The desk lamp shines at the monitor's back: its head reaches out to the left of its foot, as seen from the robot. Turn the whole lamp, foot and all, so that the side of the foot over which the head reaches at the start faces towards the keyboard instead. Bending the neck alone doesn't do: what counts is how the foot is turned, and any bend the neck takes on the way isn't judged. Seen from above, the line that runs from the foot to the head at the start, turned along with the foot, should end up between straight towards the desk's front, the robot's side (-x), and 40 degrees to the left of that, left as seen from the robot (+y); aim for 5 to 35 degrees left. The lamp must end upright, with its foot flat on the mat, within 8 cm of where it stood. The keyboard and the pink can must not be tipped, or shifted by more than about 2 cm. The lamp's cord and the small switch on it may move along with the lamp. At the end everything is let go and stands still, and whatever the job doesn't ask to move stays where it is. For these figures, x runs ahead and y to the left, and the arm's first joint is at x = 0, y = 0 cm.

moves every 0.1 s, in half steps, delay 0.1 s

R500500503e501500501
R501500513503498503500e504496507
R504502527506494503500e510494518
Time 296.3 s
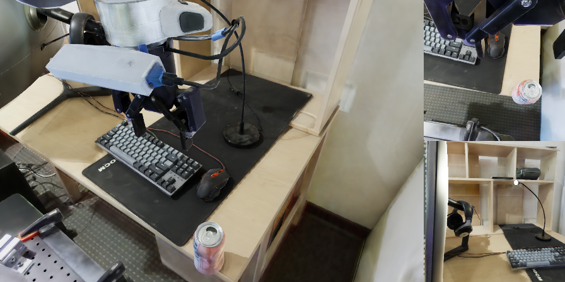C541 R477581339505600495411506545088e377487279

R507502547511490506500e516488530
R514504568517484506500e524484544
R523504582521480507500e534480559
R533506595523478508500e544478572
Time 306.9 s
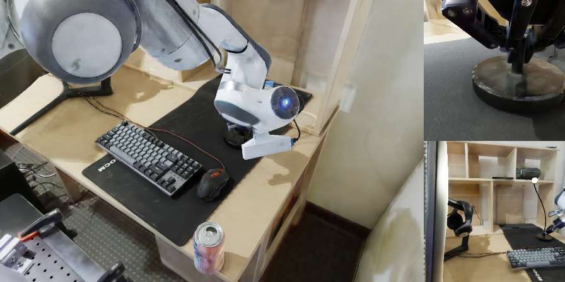C541 R519647436478572566405500469015e453530342

R501484510507450504490
R501484510507448504490
R501484513507448504490
R500484514507450504490
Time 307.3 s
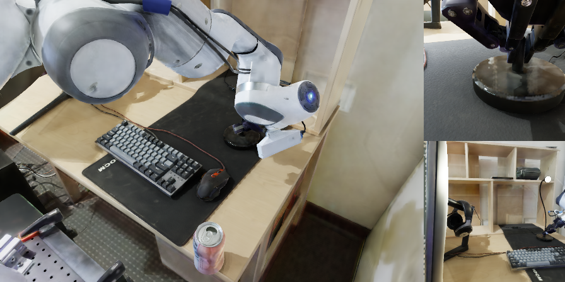C541 R519647435465572559413499450015e456537342

R499484516510454504490
R497486517510462504490
R497488517510468504490
R497490514510478504490
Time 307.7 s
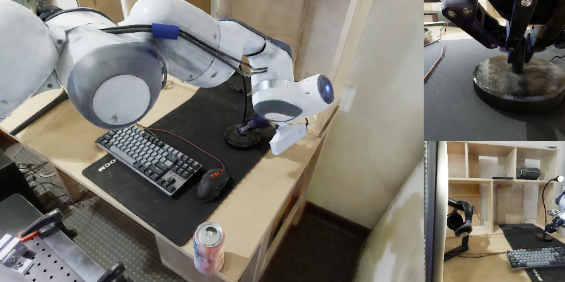C541 R519647435453572551425498434015e459547343

R497494514510482504490
R496498513508488503490
R494500511508490503490
R494500511508492503490
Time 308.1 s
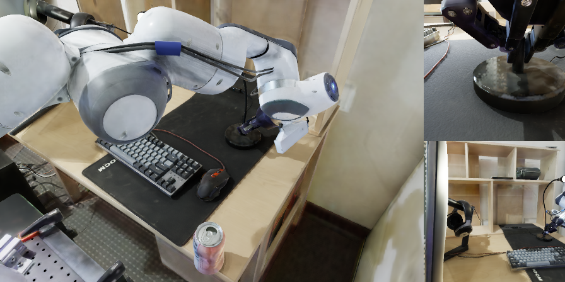C541 R520647436450572549429498430015e460553344

R493500510508494503490
R493500510507494501490
R492500508507494501490
R492500508507494501490
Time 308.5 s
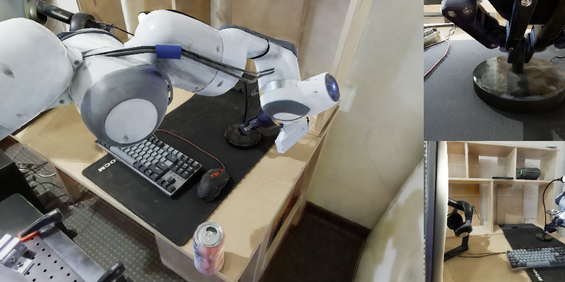C541 R520647436449571549429498429015e460554344

R492500508507496501490
R493500507506496503490
R493500507506498503490
R493500507
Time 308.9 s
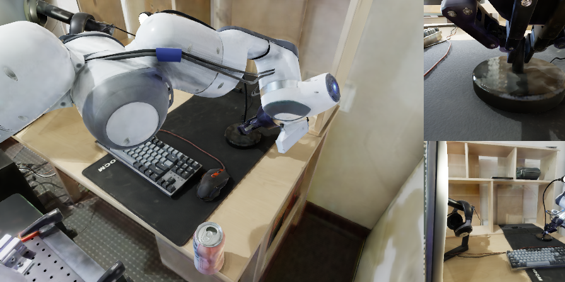C541 R520647436448571548431499428015e460555344

R494500506
R496500504
R496500504
R497500503
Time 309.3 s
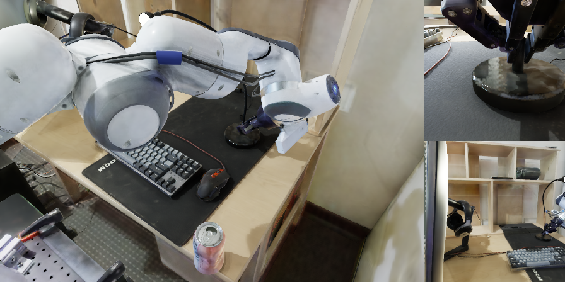C541 R519647437448570549431500427015e460556344

R497502503
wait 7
R497500500500502500540
R497500500500502500540
R499498499500502500540
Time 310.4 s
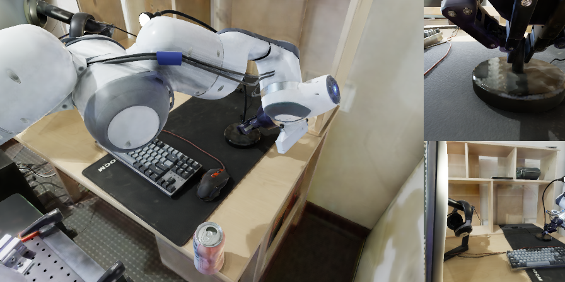C541 R519647437447569549431500427020e460556344

R504492496500502500540
R514478486500502497540
R521468479500502497540
R532456459500502497536
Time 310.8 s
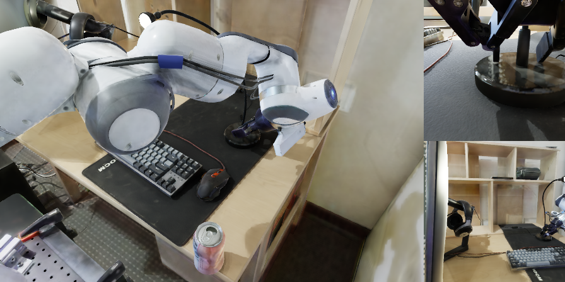C541 R518649437447569549432499427056e460557344

R541444442500502497527
R545432429500502497518
R544428425499500499509
R534432432
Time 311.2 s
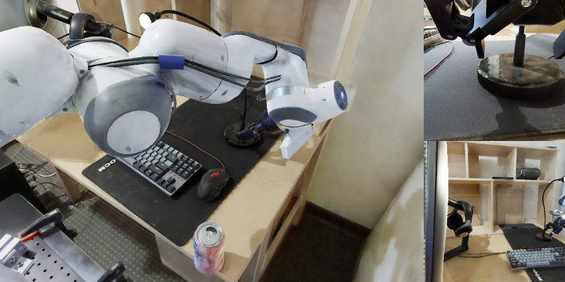C541 R523646432448569551431500428088e461556342

R524440439
R518450448
R513456453
R511460458
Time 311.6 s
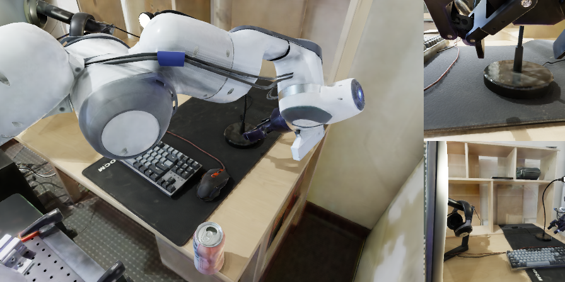C541 R527641425448568551430501428088e463554338

R508464463
R508462460
R511460458
R511460458
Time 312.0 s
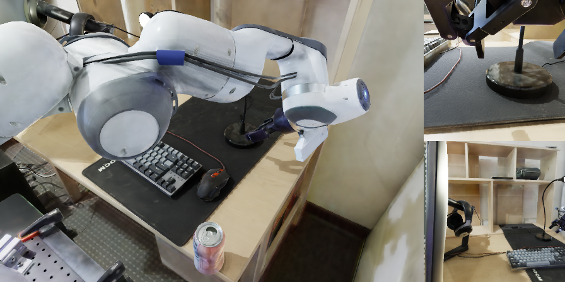C541 R528640423448568551430501428088e463553337

R510462462
R507466467
R503470472
R503472475
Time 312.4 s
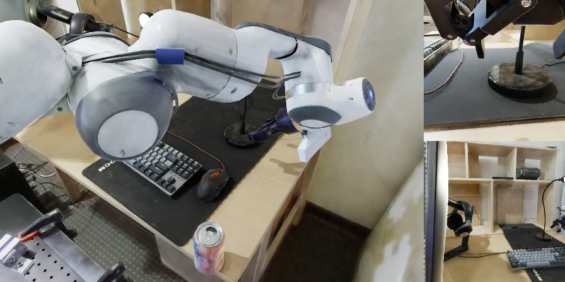C541 R530638421448568552430501428088e463552336

R503472475
R503472475
R501474476
R500482480
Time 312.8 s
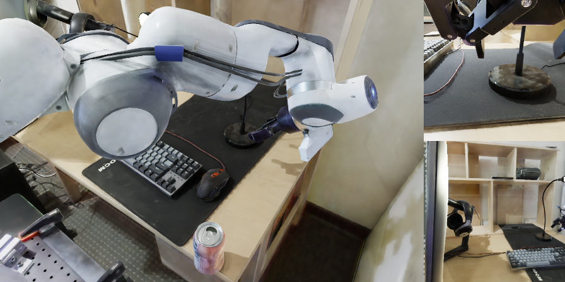C541 R530636420448568551431501428088e463551336

R496492487
R494500494
R496506499
R500508503
